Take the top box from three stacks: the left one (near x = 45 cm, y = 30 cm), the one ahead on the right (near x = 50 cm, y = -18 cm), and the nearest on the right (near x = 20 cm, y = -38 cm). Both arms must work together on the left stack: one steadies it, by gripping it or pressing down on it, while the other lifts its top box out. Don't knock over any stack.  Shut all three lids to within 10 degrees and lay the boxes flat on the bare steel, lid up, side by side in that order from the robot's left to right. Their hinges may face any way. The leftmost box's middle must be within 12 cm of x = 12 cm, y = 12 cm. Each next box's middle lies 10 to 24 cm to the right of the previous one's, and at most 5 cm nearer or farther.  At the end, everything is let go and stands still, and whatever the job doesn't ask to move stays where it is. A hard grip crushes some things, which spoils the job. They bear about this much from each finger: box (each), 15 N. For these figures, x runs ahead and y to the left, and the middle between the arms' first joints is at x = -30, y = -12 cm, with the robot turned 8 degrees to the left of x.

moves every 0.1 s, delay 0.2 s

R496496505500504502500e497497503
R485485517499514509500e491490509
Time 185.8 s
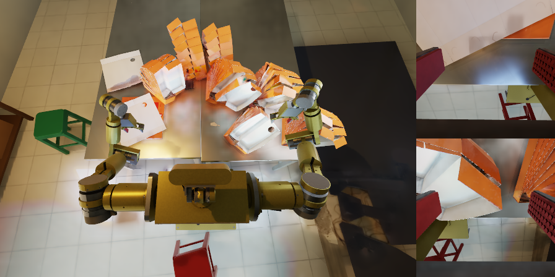C571 R602743358500600500600500500085e630714325 L385769353500600496600501501084e375739310

R473471529497524517500e483480516
R464460534494528521500e478474519
R460455532492527523500e477470519
R464460524491521520500e480474515
R476473514494512513500e486482509
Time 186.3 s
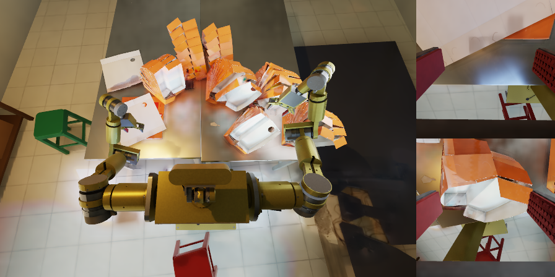C571 R590730370474597498590523462084e624707331 L385769353500600496600501501084e375739310

R490490505498503505500e494494503
R498498501
hold
hold
hold
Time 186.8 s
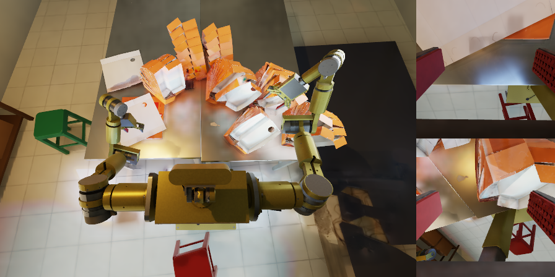C571 R582720375459591496578533447084e618700335 L385769353500600496600501501084e375739310

R499500500500500500460 L500500500500500500460
R499500500500500500460 L500499500500500500460
R500500500500500500460 L500499500500500500460
R500500500500500500471e508499498 L500500500500500500474
R500500500500500500491e507499498 L500500500500500500493
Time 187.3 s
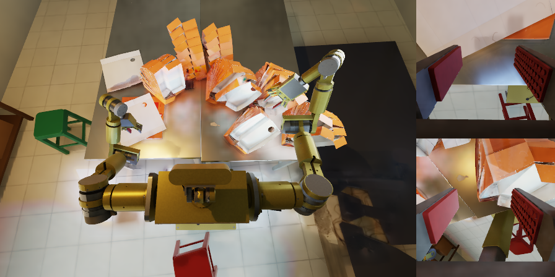C571 R582720375459591496578533447047e618700335 L385769353500600496600501501045e375739310

hold
hold
hold
hold
R498498502500502501500e500499500
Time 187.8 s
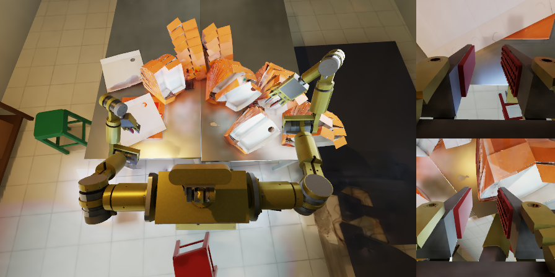C571 R582720375459591496578533447028e619699334 L385769353500600496600501501028e375739310

R492495510499505505500e498498501
R485491520498510509500e495496502
R480486529497515512500e492494503
R476481538496518515500e490492504
R474478546494521518500e487490505
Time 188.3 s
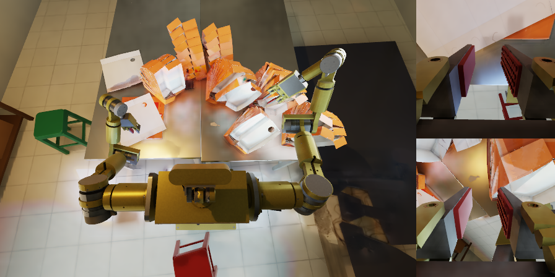C571 R577717381450587499568539438028e618698335 L385769353500600496600501501028e375739310

R473476552492523521500e485489505
R471475556490524523500e483488505
R471478559487524523500e481487505
R470482558485523523500e479485505
R466486556483522523500e477486504
